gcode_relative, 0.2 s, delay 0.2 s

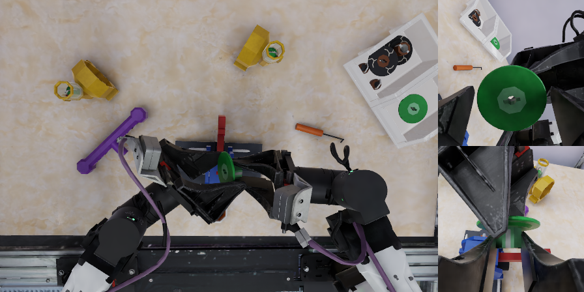R 293 -22 236, 6 99 -9, 98 -4 20, 28. L 298 -4 236, 59 -81 -3, -40 -32 86, 88. Camera 401 23 783, -11 -3 -99, 0 -100 3

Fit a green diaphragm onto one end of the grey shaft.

T1 G91 G1 X0.0 Y0.0 Z0.0 A0.0 B0.0 C0.0 S0.0
T2 G91 G1 X-0.7 Y13.7 Z4.9 A0.1 B0.1 C0.2 S89.0
